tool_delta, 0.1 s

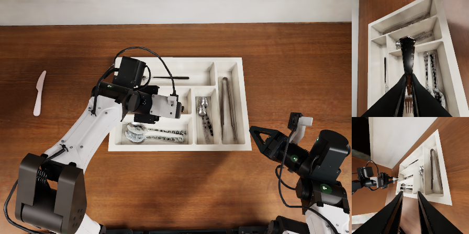R 217 707 240, -61 39 69, 59 80 6, 29. L -28 764 330, 53 82 21, -11 32 -94, 12. Camera 886, 1 93 37, 100 -1 0

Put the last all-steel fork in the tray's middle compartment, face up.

R542544461458503465501 L478472508483464486488
